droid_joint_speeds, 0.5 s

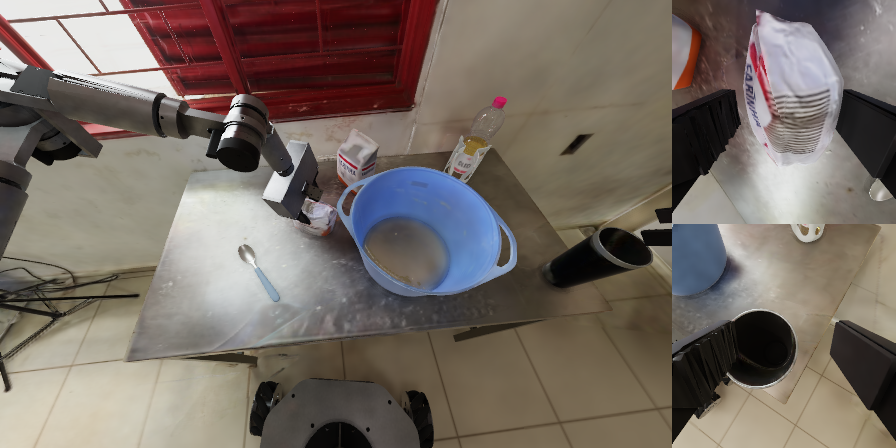R joints 72 -39 -4 -100 99 98 -35, 548 -574 218, 41 39 -82, 64 -77 -5, 72. L joints -46 59 19 -96 -92 63 17, 653 97 109, 18 -16 -97, -93 28 -22, 72. Base. Head 3 57. Camera 298 1 579, 54 5 -84, 5 -100 -2

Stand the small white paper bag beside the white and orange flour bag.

[0.00, 0.00, 0.00, 0.00, 0.00, 0.00, 0.00, 0.00, 0.06, 0.02, 0.03, 0.04, 0.04, -0.06, -0.01, 0.56, 0.000, 0.000, 0.000, 0.00, 0.00]
